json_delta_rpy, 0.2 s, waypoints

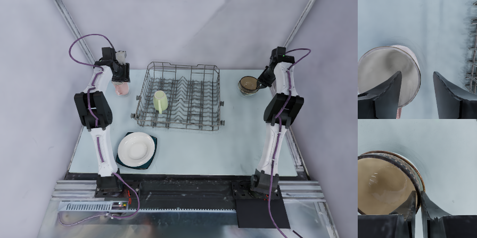R 548 -424 86, 38 -11 -92, -62 -76 -16, 5. L 584 346 111, 62 -6 -78, -8 -100 1, 42. Camera -119 12 855, 51 2 -86, 1 -100 -2

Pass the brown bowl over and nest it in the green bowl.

{"right": {"position": {"x": -0.1, "y": 0.0, "z": 3.7}, "rotation": {"roll": -0.1, "pitch": -0.5, "yaw": 0.1}, "grip": 0.00}, "left": {"position": {"x": 0.0, "y": 0.0, "z": -0.3}}}
